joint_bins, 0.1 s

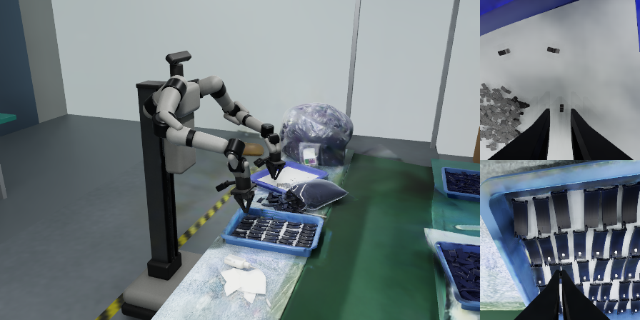R joints -39 60 -34 -86 -76 -69 -36, 443 -365 114, 11 -4 -99, 10 99 -3, 2. L joints -13 52 -31 -116 -47 -9 -84, 408 176 34, -1 0 -100, -72 69 1, 18. Camera 906 -1720 836, -32 88 -34, 94 34 0

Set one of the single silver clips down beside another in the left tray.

134 127 133 134 114 130 139 2 128 128 128 128 128 128 128 53
